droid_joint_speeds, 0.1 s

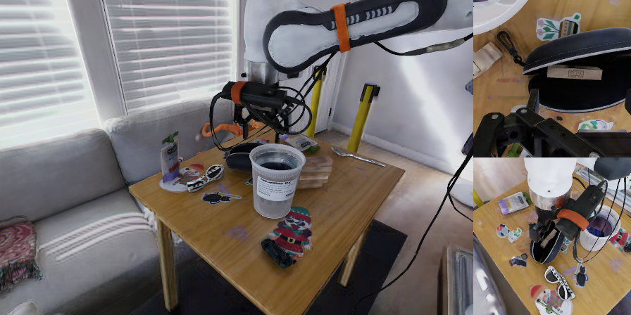R joints 5 13 0 -95 -4 108 91, 630 41 97, 1 -6 -100, 99 12 0, 88. Camera 331 598 418, 48 -71 -51, -82 -57 1

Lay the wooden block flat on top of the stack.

[-0.03, 0.09, 0.00, -0.21, 0.03, 0.28, -0.08, 0.00]
